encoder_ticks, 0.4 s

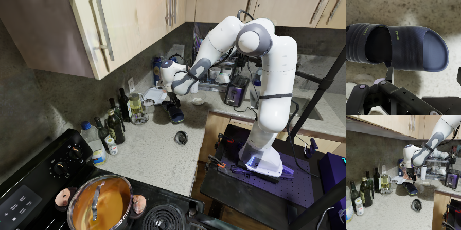R joints -3 15 -4 -125 -27 140 -42, 555 -116 161, 1 -31 -95, -81 55 -19, 87. Camera 120 721 816, 37 -69 -62, -88 -47 0
2011,2213,2006,620,1744,3641,1571,87

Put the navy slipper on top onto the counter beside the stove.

2010,2234,2003,647,1725,3645,1555,87
